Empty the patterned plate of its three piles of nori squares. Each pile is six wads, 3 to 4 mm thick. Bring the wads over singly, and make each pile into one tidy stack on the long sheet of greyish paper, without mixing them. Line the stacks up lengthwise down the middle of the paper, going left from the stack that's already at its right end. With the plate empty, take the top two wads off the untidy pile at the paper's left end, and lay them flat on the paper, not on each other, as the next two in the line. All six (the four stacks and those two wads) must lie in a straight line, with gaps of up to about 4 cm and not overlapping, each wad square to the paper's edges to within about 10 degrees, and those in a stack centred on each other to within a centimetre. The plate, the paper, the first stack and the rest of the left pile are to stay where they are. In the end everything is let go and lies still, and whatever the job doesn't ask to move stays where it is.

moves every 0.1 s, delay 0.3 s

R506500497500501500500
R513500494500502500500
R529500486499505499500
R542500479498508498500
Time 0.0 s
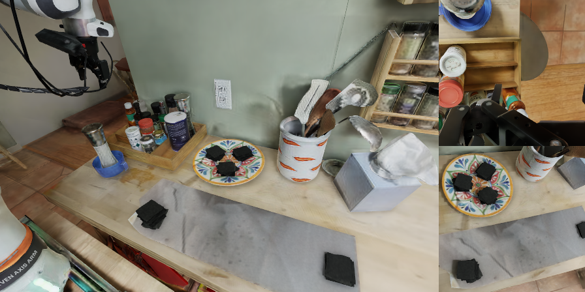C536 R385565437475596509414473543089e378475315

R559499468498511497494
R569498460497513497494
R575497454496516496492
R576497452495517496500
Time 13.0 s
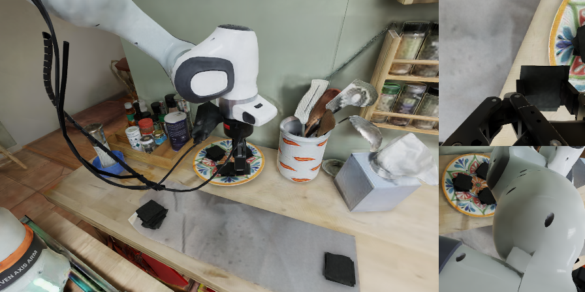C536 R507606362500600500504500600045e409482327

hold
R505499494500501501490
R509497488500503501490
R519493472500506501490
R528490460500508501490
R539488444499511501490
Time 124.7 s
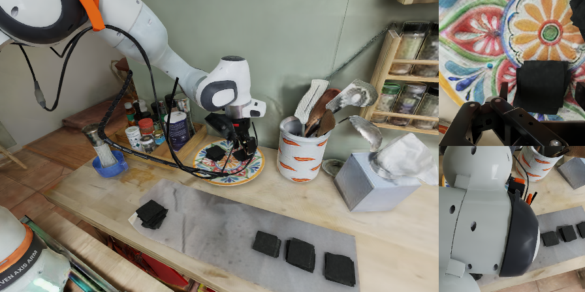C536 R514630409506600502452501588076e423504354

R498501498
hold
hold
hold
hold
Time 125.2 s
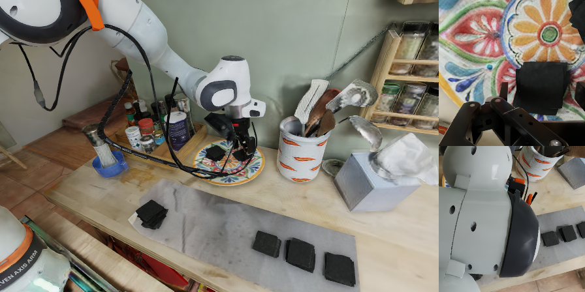C536 R513631409506600502452501588076e423504354

hold
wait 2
R501500501500500499460
R501500501500500499460
R501500501500500499461
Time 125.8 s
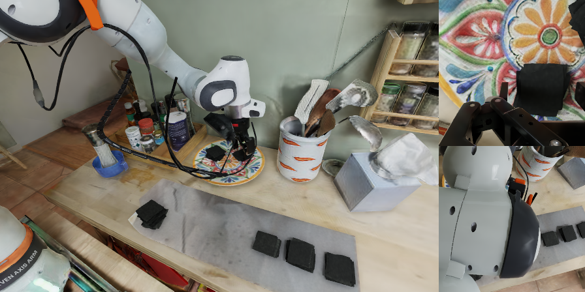C536 R513630409506600502452501588076e423503354

R501501501500500499471
R500501501500500500480
R500501501500500500489
R500498501500500500490
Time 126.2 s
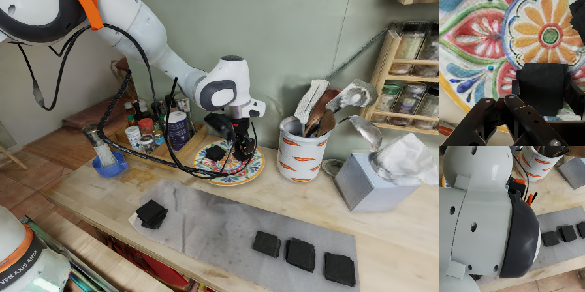C536 R513630409506600502452501588045e423503354

R500495501500500500490
R500489501500502500490
R500482500
R501471495500509501490
R501461489499516503490
R509457466498524505490
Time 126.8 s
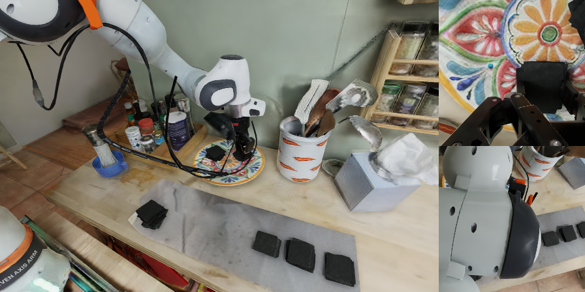C536 R514628409507600503453501588044e422502353

R517456446498529505490
R522466435498531505490
R521478433499531506490
R513489447500526506490
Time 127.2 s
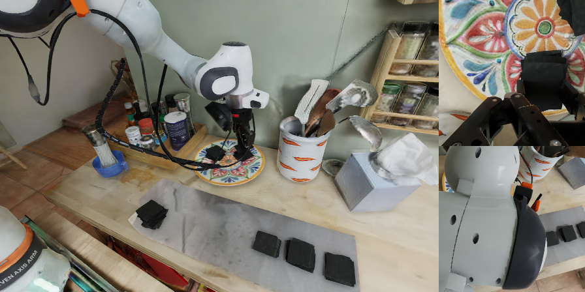C536 R517617403505600501470500596044e421498350

R507496463501521505490
R501499484501513504490
R497499497501508503490
R495498503501505503490
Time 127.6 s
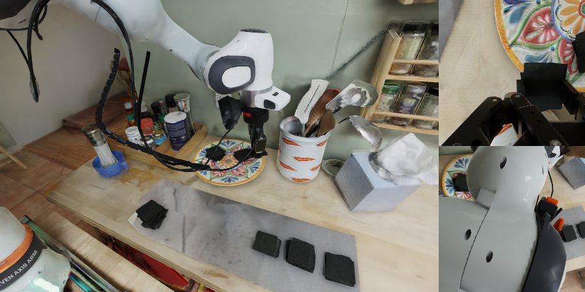C536 R524612382502600499499501600044e421495344

R495498504501503503490
R495498504501502503490
R496498504501502503490
R498497503
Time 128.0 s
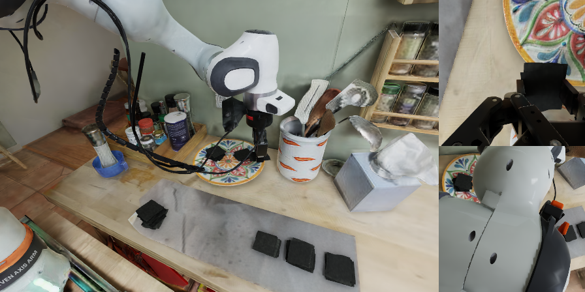C536 R524612381502600499502501600044e421495344

R500497502
R502498501
R502499501
R502500500
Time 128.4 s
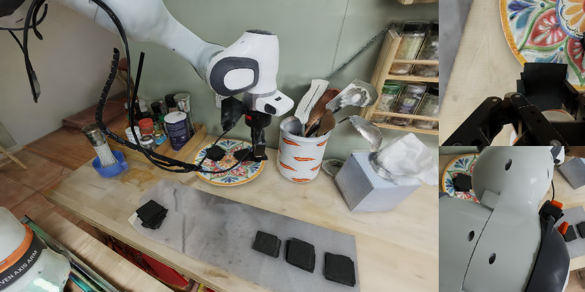C536 R522612382499600500504500600044e421495344

R502501500
R502502500
R502502500
R501502500
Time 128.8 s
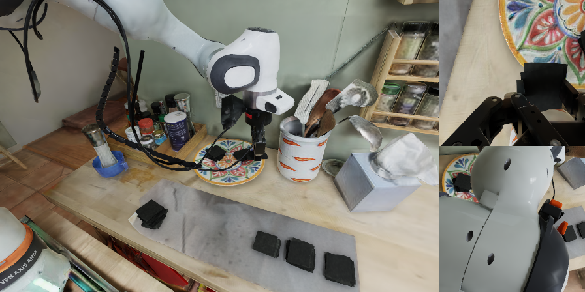C536 R523611382499600500504500600044e421495344

R501502500
R501502500
R501502500
R502502500
R502501501
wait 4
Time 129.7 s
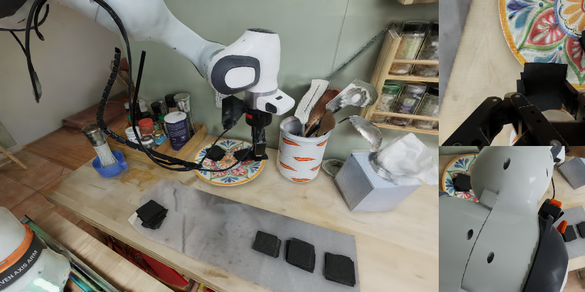C536 R523612382499600500504500600044e421495344

hold
R499498492500501500490
R499496485500502500490
R498493468501505500490
R495490453501508500490
R491488434501510500490
R487485422502512500490
